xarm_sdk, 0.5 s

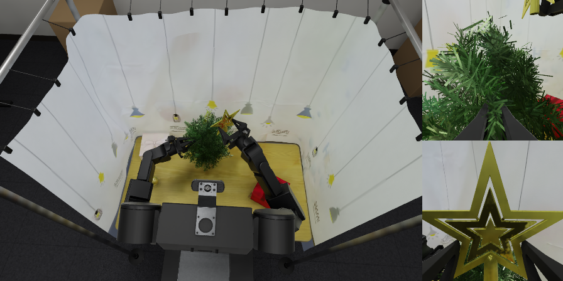R 449 -55 494, 76 64 4, 64 -77 1, 69. L 472 101 314, 42 -89 18, -91 -42 0, 12. Camera -162 -22 1380, 51 3 -86, 6 -100 0
right.set_servo_cartesian([449.3, -54.9, 494.0, 14.2, -87.4, -154.2])
right.set_gripper_position(587)
left.set_servo_cartesian([472.4, 101.5, 313.6, 0.2, -79.7, 114.9])
left.set_gripper_position(104)

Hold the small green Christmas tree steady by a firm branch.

right.set_servo_cartesian([501.0, 14.3, 496.0, -7.0, -87.2, -132.1])
right.set_gripper_position(530)
left.set_servo_cartesian([472.5, 101.5, 313.6, 0.4, -79.6, 114.6])
left.set_gripper_position(42)
